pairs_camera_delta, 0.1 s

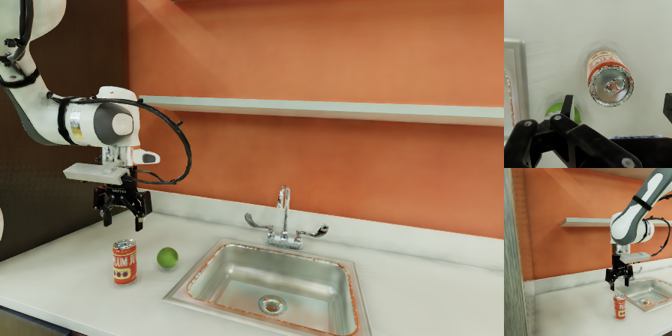R -333 156 637, -5 98 17, -98 -8 17, 83. Camera 427, 6 -98 -17

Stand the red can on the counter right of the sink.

position x=-1 y=+32 z=+6 rotation rx=-0.2 ry=+0.0 rz=+0.0 grip=+1
